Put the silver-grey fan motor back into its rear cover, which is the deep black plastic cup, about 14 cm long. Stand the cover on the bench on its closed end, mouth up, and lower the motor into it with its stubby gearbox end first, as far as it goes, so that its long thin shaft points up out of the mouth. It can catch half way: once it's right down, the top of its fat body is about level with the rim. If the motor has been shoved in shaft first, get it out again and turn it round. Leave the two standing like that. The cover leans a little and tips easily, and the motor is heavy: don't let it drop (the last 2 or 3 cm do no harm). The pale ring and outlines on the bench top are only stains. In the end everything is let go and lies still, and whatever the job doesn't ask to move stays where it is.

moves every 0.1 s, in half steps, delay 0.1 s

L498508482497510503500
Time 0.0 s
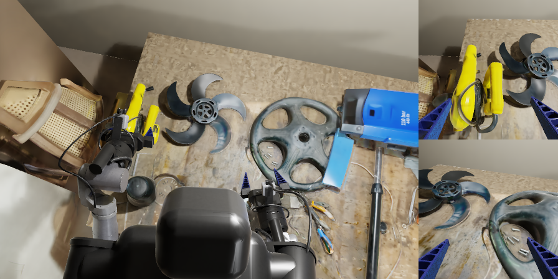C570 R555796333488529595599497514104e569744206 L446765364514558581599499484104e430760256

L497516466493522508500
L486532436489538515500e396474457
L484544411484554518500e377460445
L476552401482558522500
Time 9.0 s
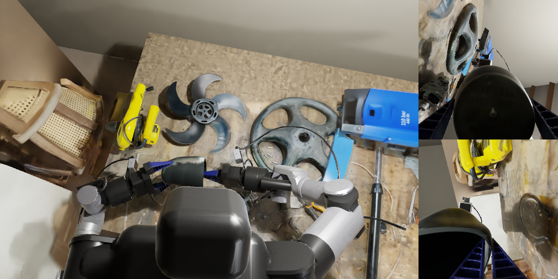C570 R499793328406524523521597485011e597724290 L480781329589511544494407535095e418755238

R502504502
R502504502
R502504502
R502504502
R502504502
R502504502
R502504502
R502504502
R502504502 L502498500500500500514
R502504502 L502498500500500500509
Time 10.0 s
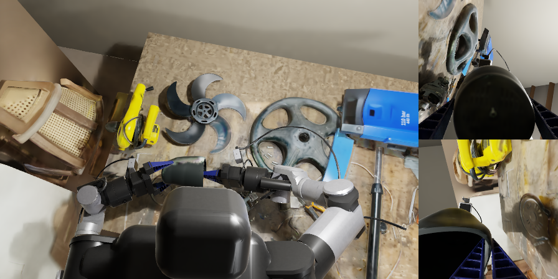C570 R499793329406524523521597485011e597724289 L480781329589511544494407535095e418755238

R502504500 L502498500500500500508
L500504500
L498504500
hold
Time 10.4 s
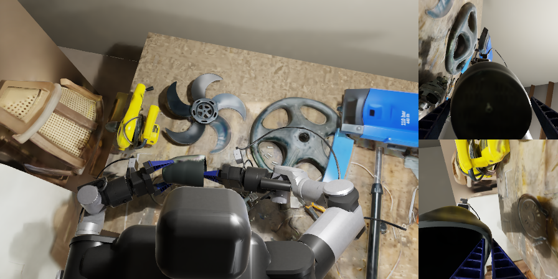C570 R499794329406525524521596484010e597724289 L480781329589510544493407535103e417755238

hold
L484500493
L468498487
L439496473
L418494465
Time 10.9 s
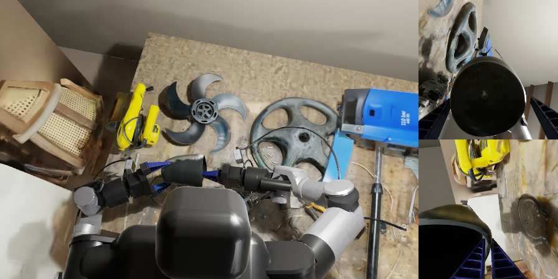C570 R499794329406525524521596484009e597723289 L475779326590509543493407535103e415754236

R503506497496502493491 L397492490500486502500
R507512496492504483491 L387486517500472502500
R512512489483508469491 L381480528500466502500
R515512482476512456491 L378478533498466502500
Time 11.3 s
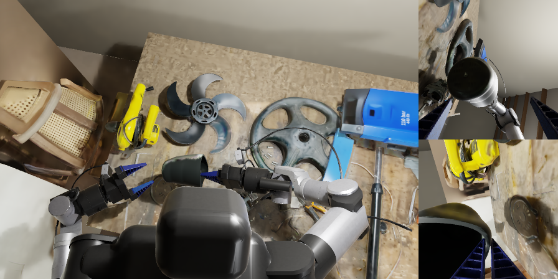C570 R502797328410536525531593479009e599719290 L456776326583509555488406533103e411750231

R511500477473514453491 L407484525498474502500
R505494478473512453491 L434490517500482502500
R502490481473512453491 L467498507500490502500
R502490483475512450491 L486502501
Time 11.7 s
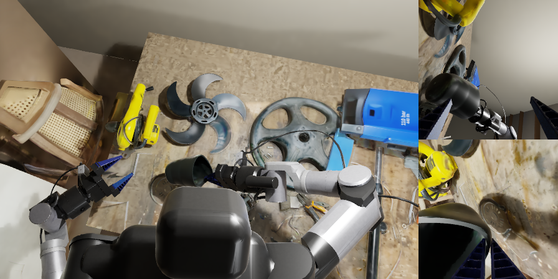C570 R506799325437574523559565453009e596701298 L439773331573509568483406531103e410748228

R496490482475510450491 L496502499
R495492489475510450491 L496502501
R495494495474510448491e390456551 L496504499
R495498503476512448491e401496534 L496502499
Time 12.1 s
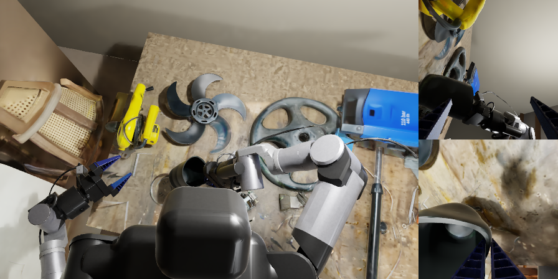C570 R507799322472596509572527437009e576687311 L439773331573510568484406531103e410748228

R480500502475514454491
R477504509477512454491
R482504512484510465491e412544511
R484502512491508477491e447546502
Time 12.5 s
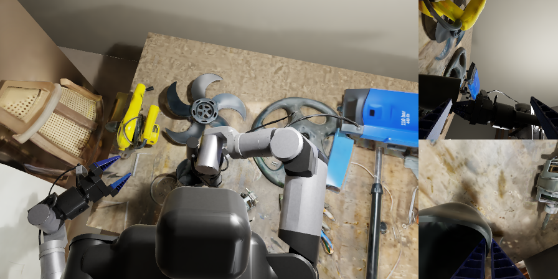C570 R504799322504600494569492428009e557690316 L439773331572510568484406531103e410748228

R491504504494506491491
R492500500
hold
hold
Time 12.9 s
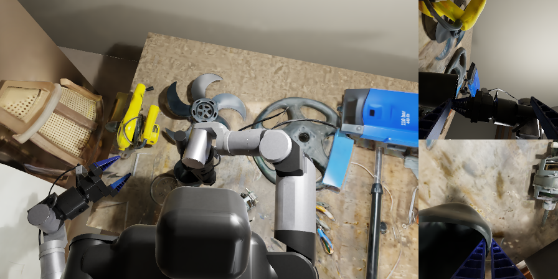C570 R503800322508599491567488427009e553694316 L438773331572510568484406531103e410748228

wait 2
R500502498502498502491
R502504498505498503491
R503508495512496508491
R505510495515494511491
R504512489510494506491e532518497
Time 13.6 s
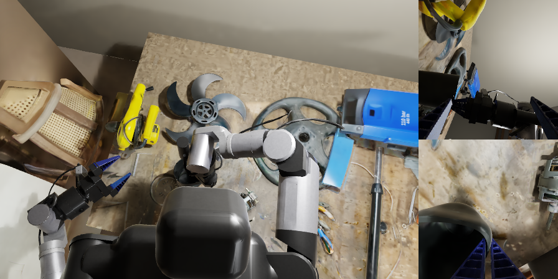C570 R503801322503600498569497428009e556694316 L438773331572510568484406531103e409748228

R503512493505496503491e524528497
R496510493
R498506500
R498504500
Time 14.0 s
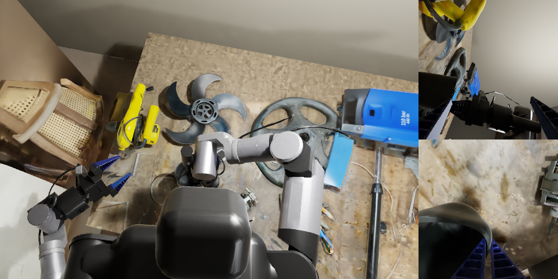C570 R504803321502600500570499429009e559696316 L438773331572510568484406531103e409748228

hold
hold
hold
R498500500500500502527
R500500498500500500527
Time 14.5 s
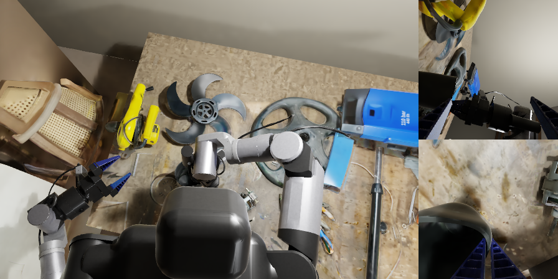C570 R503803321502600501570499429015e559696316 L438773331572510568484406531103e409748228

R500500500500500500520
hold
hold
hold
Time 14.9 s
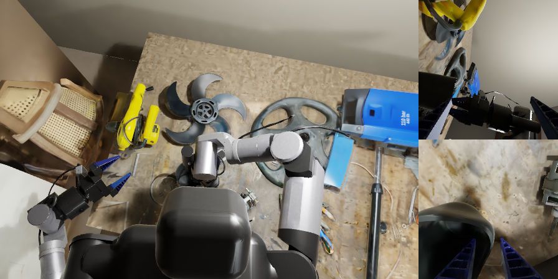C570 R504803321502600501570499429035e560695316 L438773331572510568484406531103e409748228

hold
R500486500
R500472500
R503442497502500500513
R507422492503502497513
R530424467510504492507e525452494
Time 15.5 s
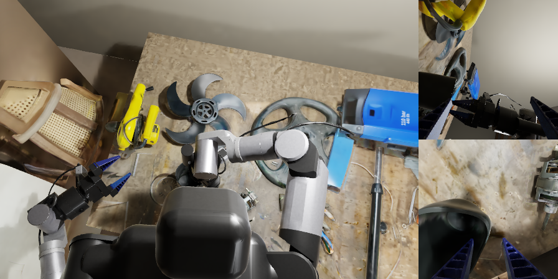C570 R504795320502600501570499429043e561691316 L438773331572510568484406531103e409748228

R554434439515508484500e525452492
R566466418516508480500
R570494419520506479500
R560546429515504482500
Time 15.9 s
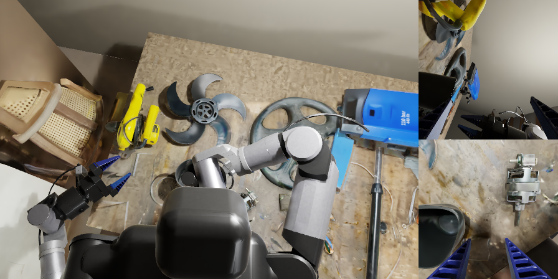C570 R515785309514598513564501423047e564684315 L438773331572510568484406531103e409748228

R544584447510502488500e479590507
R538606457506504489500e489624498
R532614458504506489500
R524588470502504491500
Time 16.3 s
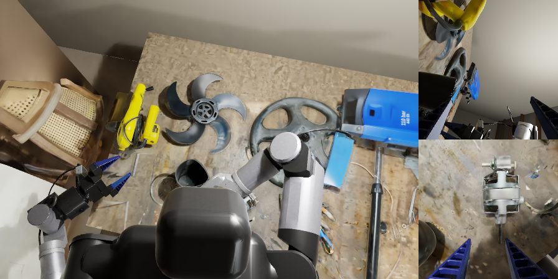C570 R524805298524595521561502421047e560701315 L438773331572510568484406531103e409748228

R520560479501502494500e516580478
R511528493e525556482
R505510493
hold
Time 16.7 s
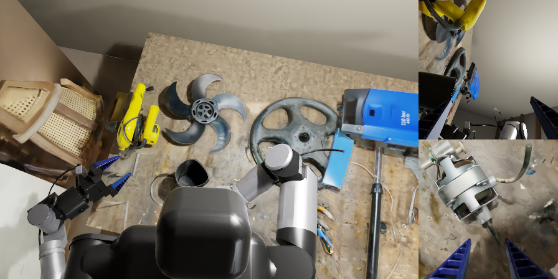C570 R527813295527594521561500421047e560713312 L438773331572510568484406531103e409748228

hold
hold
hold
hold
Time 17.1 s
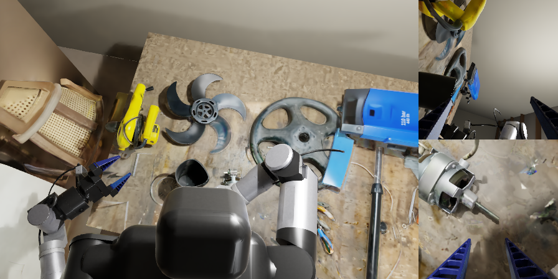C570 R527813296527594521561500421047e560713312 L438773331572510568484406531103e409748228

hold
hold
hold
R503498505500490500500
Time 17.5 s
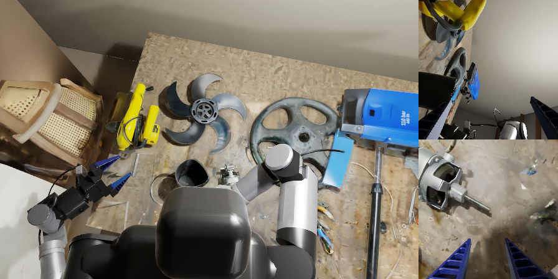C570 R527813296527594521561500420047e561713312 L438773331572510568484406531103e409748228

R504498509500480500500
R508498519500462500500e535508492
R512498526500446500500e551508489
R513500524500444500500
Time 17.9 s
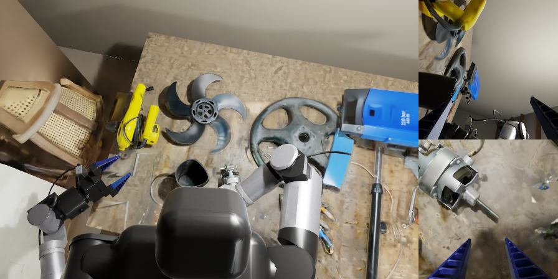C570 R528812301520594528580501440047e566712312 L438773331572510568484406531103e409748228

R512500526500442500500
R517498529500442500500e557486487
R517498529500440498500e571492480
R513500522498444500500
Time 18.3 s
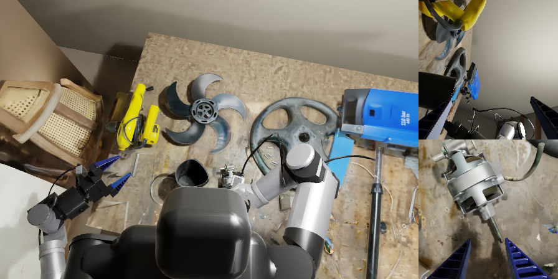C570 R531812307507594535598500482047e576708310 L438773331572510568484406531103e409748228

R510498526498444500500
R513498522500460498500e547486481
R510498516500474500500e548508475
R502502502498490502500
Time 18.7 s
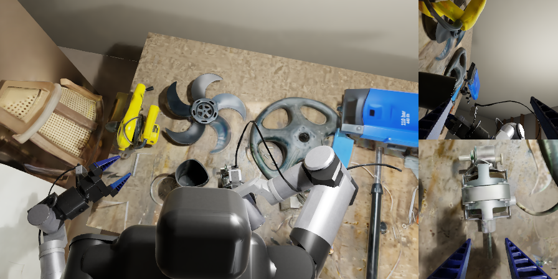C570 R533812312495594534599500514047e584705307 L438773331572510568484406531103e409748228

hold
hold
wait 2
R497514503
R496528509
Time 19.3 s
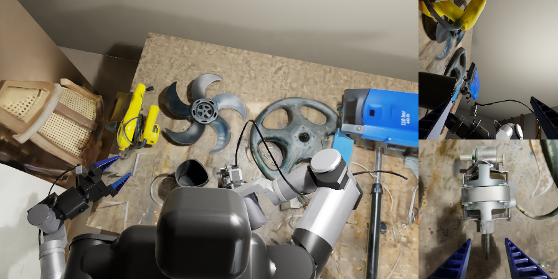C570 R533813312494594534599501514047e587707305 L438773331572510568484406531103e409748228

R498536511500498498500e508542482
R500532508e515548476
R499526506
R500520508
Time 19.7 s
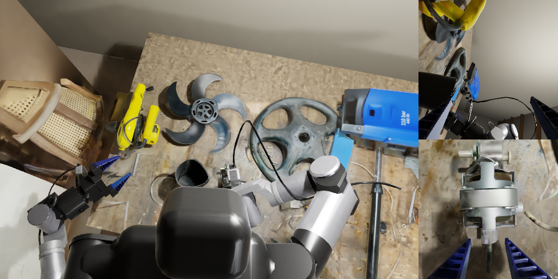C570 R533819314495594534599500515047e588713302 L438773331572510568484406531103e409748228

R497518505e510528481
R499516504e513532477
R502510502
R503508505
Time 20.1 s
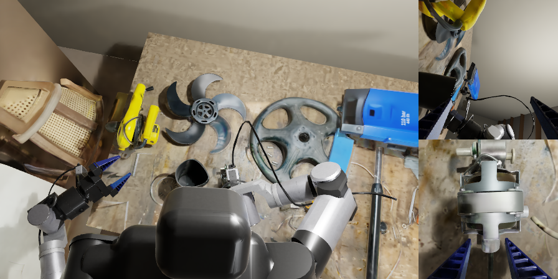C570 R532822315494594534599500516047e589718300 L438773331572510568484406531103e409748228

R501512506
R499514504e507520484
R498508500498498500460e507518484
R502502500498500500460
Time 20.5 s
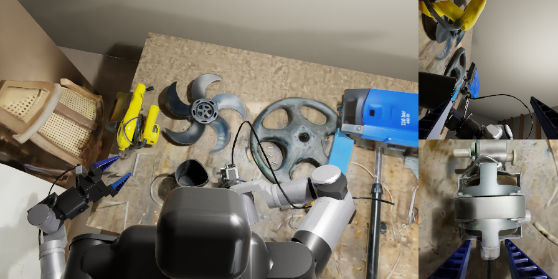C570 R532824316494594534599500516033e589720298 L438773331572510568484406531103e409748228

R503500503500500500467
R500500502500500500473
R500500502500500500473
R500500502502500500473
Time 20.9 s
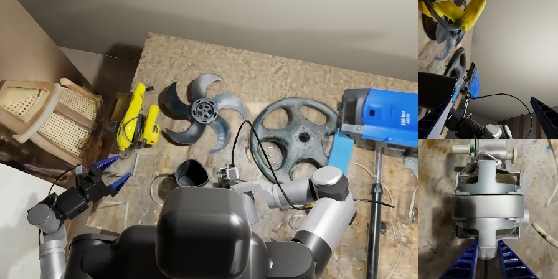C570 R532824316495594533599500516027e590721298 L438773331572510568484406531103e409748228

hold
hold
hold
hold
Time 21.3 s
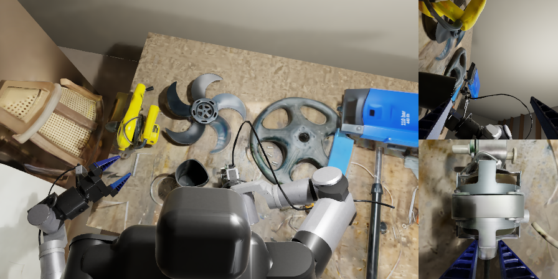C570 R532824316495594534599500516027e589719298 L438773331572510568484406531103e409748228

R499490506494500499490
R498482511489500498490
R495452526479500497490
R493426541468500495490
R481420562469510499490
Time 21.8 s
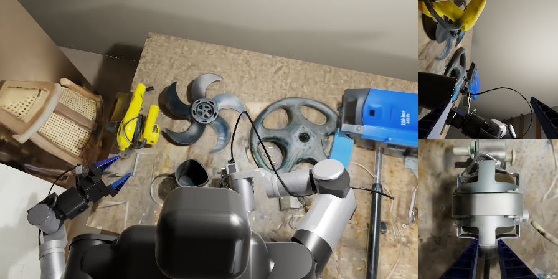C570 R532817317498599515599499516027e587713303 L438773331572510568484406531103e409748228

R477432561471520500490e467466528
R472452547471534500490e464496520
R467466536470546503490
R472474531472548504490
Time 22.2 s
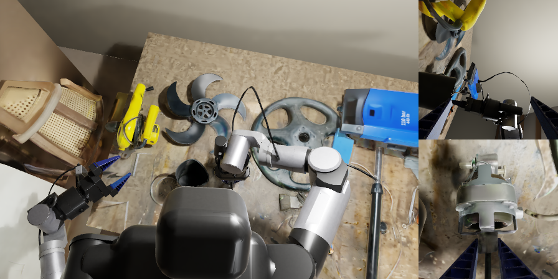C570 R527806325498600491600501493027e580708308 L438773331572510568484406531103e409748228

R478478531475548506490
R482482531475550508490
R484484528476552511490
R489486525476552513490
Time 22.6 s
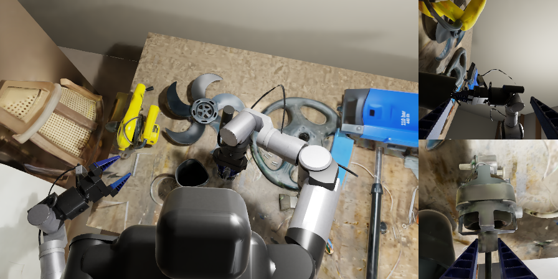C570 R524803331487596475590501457027e575711309 L438773331572510568484406531103e409748228

R491488523479550515490
R496488519479550517490
R500488516480552519490
R505490515482552520490
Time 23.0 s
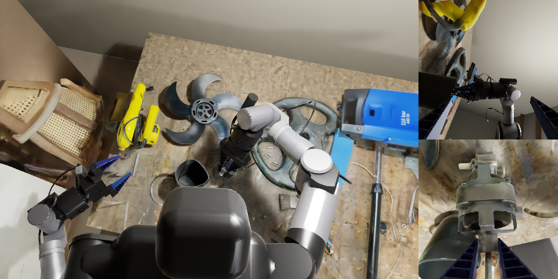C570 R523801335466589470568502427027e578714307 L438773331572510568484406531103e409748228

R508490517484552522490
R505480513484548522490
R503470512486544521490e549520462
R490438508490534521490e557502461
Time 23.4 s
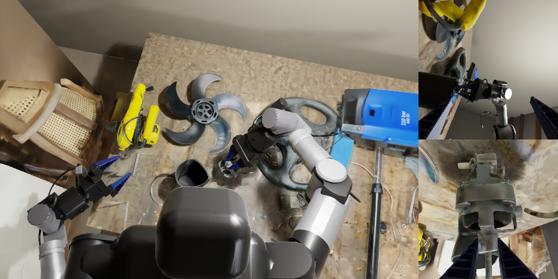C570 R526799338445580477538500408027e587716301 L438773331572510568484406531103e409748228

R481410506494526520490
R474388502498520517490
R473380498499516515490
R468376495500514510490
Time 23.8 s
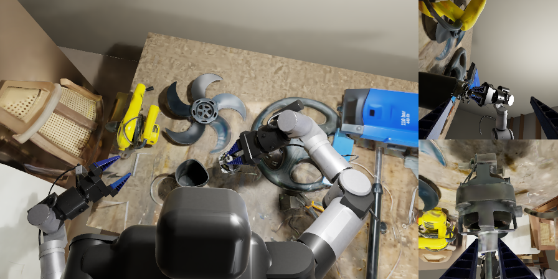C570 R523780338434574485521499402027e598712294 L438773331572510568484406531103e409748228

R466376495502514508490
R455392490503512505490
R442410486503512505490e518470488
R417446475503512503490e503490497
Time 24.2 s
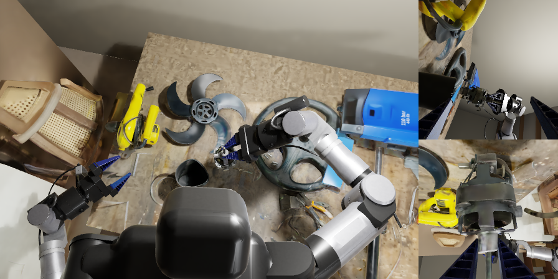C570 R516761337432573492510499400027e605704291 L438773331572510568484406531103e409748228

R397472472503514503490
R385486462501512506490
R384488458501510506490
R413488468501508504490
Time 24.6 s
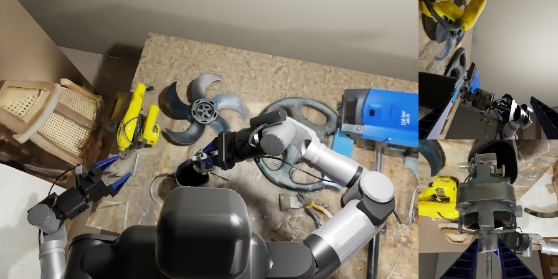C570 R496760332431573502497499400027e603703293 L438773331572510568484406531103e409748228

R438486477503504503490
R467490491
R482486494
R492488500
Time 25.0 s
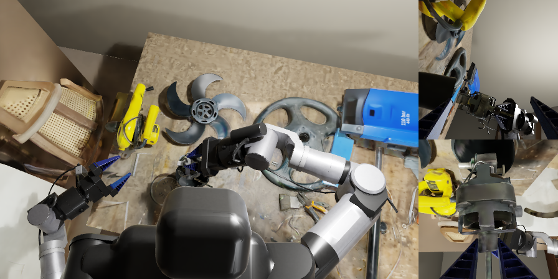C570 R489759329431573503495500400027e600702297 L438773331572510568484406531103e409748228

R492488502
R492488500
R492488500
R492490500
R496492501
R496494501
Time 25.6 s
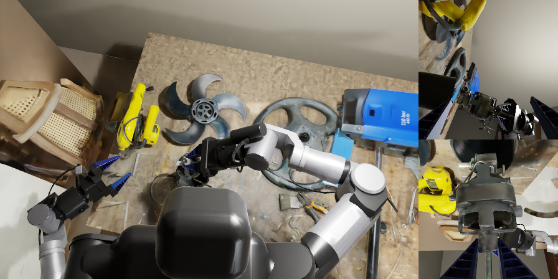C570 R488758329431572504495500400027e600702297 L438773331572510568484406531103e409748228

hold
hold
hold
R498508500498500502490
R498518500497500507490
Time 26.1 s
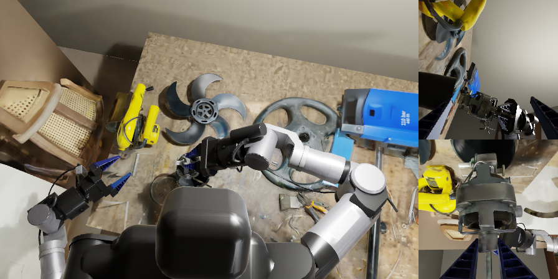C570 R488758329430571504495500400027e600704296 L438773331572510568484406531103e409748228

R502546500497500507490
R502566500497500507490
R503580495
R503584495
